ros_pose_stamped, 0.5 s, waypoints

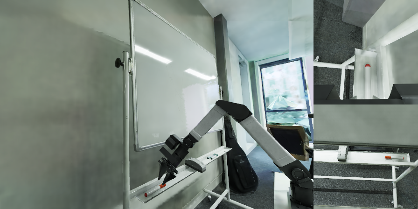R 491 196 70, 40 61 -68, 88 -4 48, 29. Camera 39 686 392, 69 -72 10, -72 -70 -3
pose: {position: {x: 0.4909, y: 0.1961, z: 0.0701}, orientation: {x: -0.604, y: -0.690, z: -0.395, w: 0.054}}
gripper: {position: 0.0289}

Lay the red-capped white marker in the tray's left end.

pose: {position: {x: 0.4628, y: 0.1812, z: 0.1227}, orientation: {x: -0.602, y: -0.690, z: -0.398, w: 0.052}}
gripper: {position: 0.0294}
